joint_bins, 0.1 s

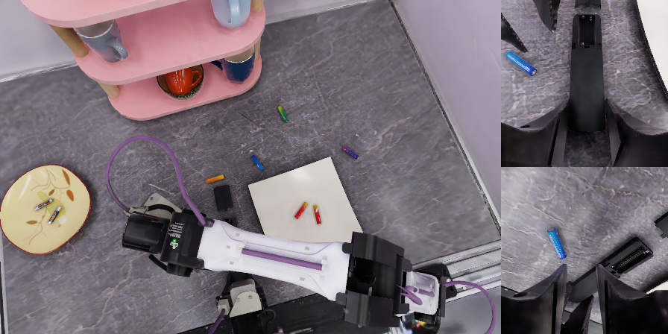R joints 62 130 112 -62 4 22, 202 97 50, 13 12 -98, 65 -76 0, 31. L joints -94 105 45 -35 -69 -96, 125 41 20, 93 -4 -37, -3 -100 2, 38. Camera 155 13 746, 27 -8 -96, -26 -97 1

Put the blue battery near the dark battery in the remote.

129 129 128 129 128 126 89 128 128 128 128 128 128 0
